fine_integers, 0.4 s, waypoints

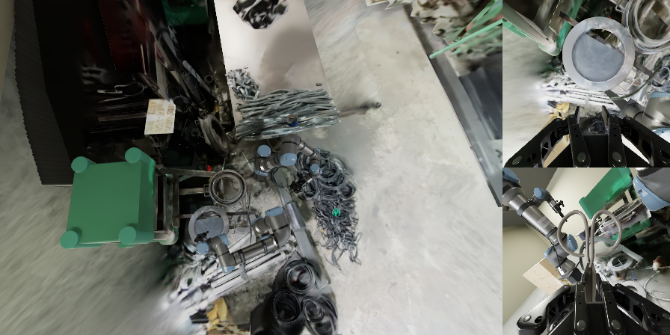R -219 -39 123, 80 56 -18, 38 -72 -58, 27. L 409 401 383, 0 0 -100, -82 -57 0, 49. Camera 119 366 2182, 0 -29 -96, -100 1 0
-21919,-3905,12316,-19731,171,-13311,2659,40852,40143,38307,-27858,14518,-53,4929

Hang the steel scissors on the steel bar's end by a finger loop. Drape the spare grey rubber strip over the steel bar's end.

-10179,8366,4151,-19833,1518,-17790,25,41901,57811,39336,-29441,10934,-53,5501
